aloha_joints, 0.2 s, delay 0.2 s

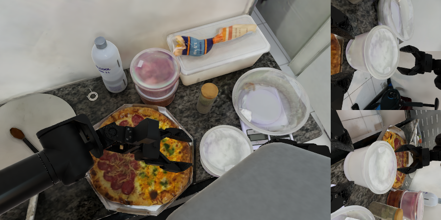R joints -103 -142 141 -133 -28 -11 50, 196 -246 95, 45 77 -45, 86 -50 1, 61. L joints -80 50 -105 -115 50 5 -37, 281 -60 97, -31 -81 -50, -93 36 -1, 62. Camera 151 62 754, 39 -14 -91, -33 -94 0
[-1.400, 0.869, -1.840, -2.008, 0.873, 0.094, -0.654, 0.67, -1.793, -2.484, 2.459, -2.327, -0.497, -0.196, 0.872, 0.66]

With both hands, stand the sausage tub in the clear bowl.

[-1.400, 0.871, -1.840, -2.009, 0.873, 0.093, -0.654, 0.66, -1.789, -2.488, 2.454, -2.323, -0.498, -0.196, 0.876, 0.66]
